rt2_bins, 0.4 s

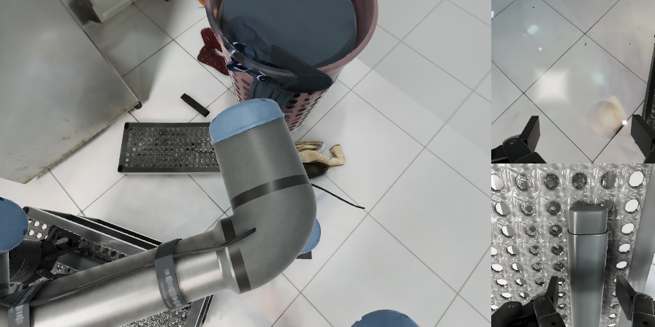R 530 -151 384, -26 8 -96, -30 -95 0, 58. L 373 297 488, 48 1 -88, 0 -100 -1, 88. Camera 149 -203 999, 1 -30 -95, -100 -3 0

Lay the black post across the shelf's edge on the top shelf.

0 114 110 169 119 125 121 116 128 128 128 128 128 128 0
